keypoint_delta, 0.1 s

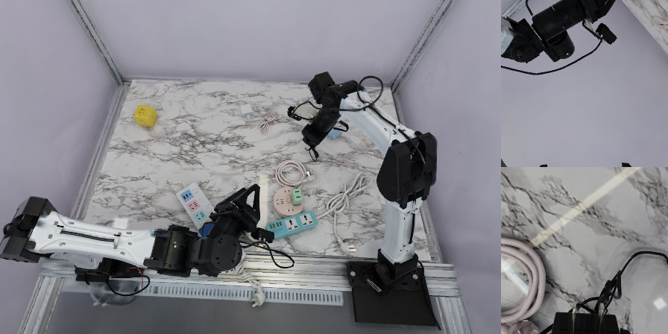R 191 760 512, -16 98 12, 63 1 78, 35. L -9 577 244, 44 14 89, -59 79 17, 43. Camera 872, -1 88 47, 100 1 0

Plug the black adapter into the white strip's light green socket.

R515439486490488549453491488 L507498510508493498500499498
